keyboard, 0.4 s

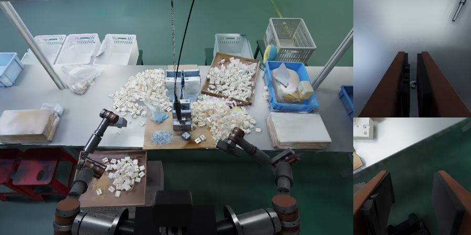R 301 1231 576, 17 94 31, 88 0 -47, 31. L -434 1269 794, 6 96 29, 100 -3 -9, 6. Camera 1311, -2 83 56, 100 2 0

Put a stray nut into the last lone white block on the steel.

R> x1 L> d60 r14 w1 i11 e19 l4 x2
